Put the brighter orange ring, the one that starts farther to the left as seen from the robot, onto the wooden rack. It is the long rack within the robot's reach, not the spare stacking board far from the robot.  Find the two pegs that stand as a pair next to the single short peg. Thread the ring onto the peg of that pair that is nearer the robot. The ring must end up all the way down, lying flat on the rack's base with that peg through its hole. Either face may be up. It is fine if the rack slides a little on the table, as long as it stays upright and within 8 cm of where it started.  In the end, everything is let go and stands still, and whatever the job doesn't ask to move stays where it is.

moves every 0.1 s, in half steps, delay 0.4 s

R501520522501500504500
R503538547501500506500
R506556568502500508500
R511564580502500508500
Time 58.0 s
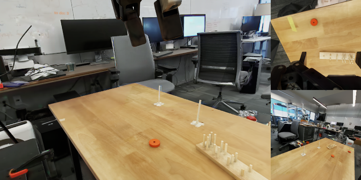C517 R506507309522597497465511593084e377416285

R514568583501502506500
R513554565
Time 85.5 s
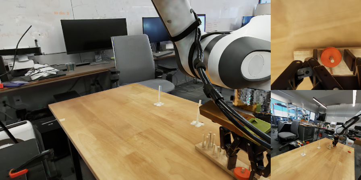C517 R558587338493600498461499592048e474447315

R500418502
R496392501502500500517
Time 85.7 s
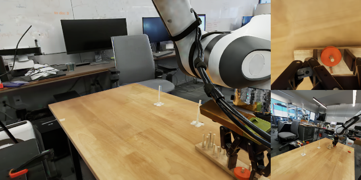C517 R559587338493600498461499592048e474447315

R494378501502500500517
R490388500502500500534
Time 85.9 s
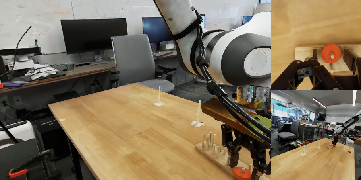C517 R560585338493600498461499592048e474446315

R485404499502500500524
R484440500502500500517
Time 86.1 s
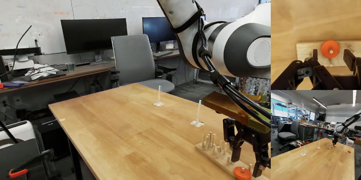C517 R561580338493600498461499592049e472444314

R482472500502500500507
R480492501
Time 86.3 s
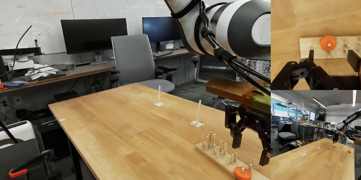C517 R562571338494600498461500592064e470440313

R480502501
R482502500
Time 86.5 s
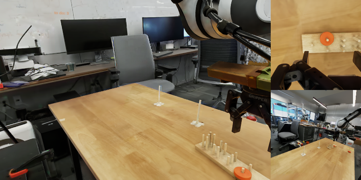C517 R562564338494600498461500592081e467437313

R484498502
R488496503
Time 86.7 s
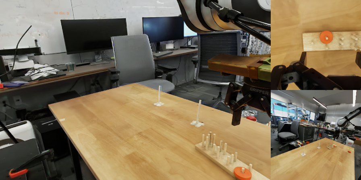C517 R562561338494600498461500592084e466436313

R493494504
R499494502
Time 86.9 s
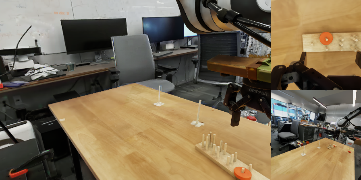C517 R561562338494600497461500592084e466436313

hold
hold
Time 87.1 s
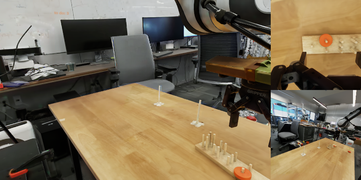C517 R560562338493600497461500592084e465435312

R504504499
R502504501
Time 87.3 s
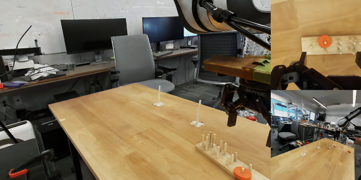C517 R559562338493600498461499592084e465435312

R502504501
R502502501
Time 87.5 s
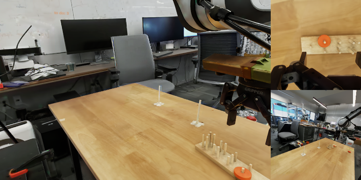C517 R559561338494600498461499592084e464434312

R502502501
R502502501
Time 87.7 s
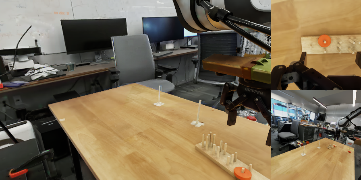C517 R559561338494600498461499592084e464434312

R504502501
R504502501
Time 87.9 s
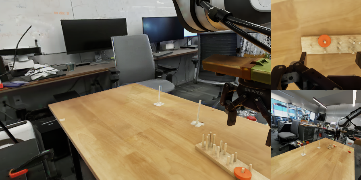C517 R559561338494600498461499592084e464434312

R504502501
R504502501
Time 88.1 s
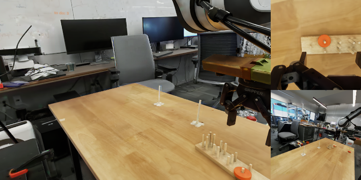C517 R559561338494600499461499592084e464434312

R504502499
R504502499
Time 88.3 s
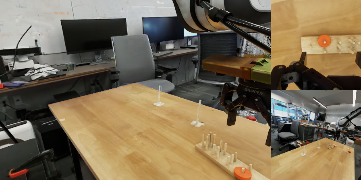C517 R559561338494600499461499592084e464434312

R504502499
R504502501
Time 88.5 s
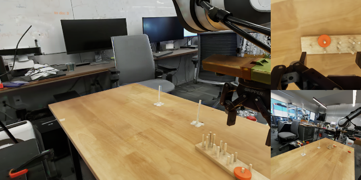C517 R559561338494600499461499592084e464434312

R502502501
hold
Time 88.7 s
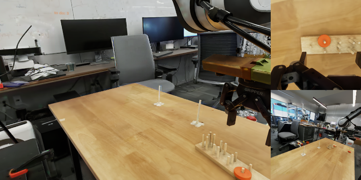C517 R559561338494600499461499592084e464434312

hold
hold
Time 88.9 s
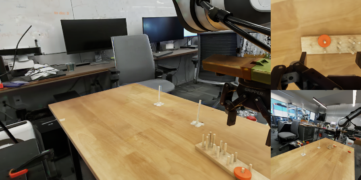C517 R559561338494600499461499592084e464434312

done
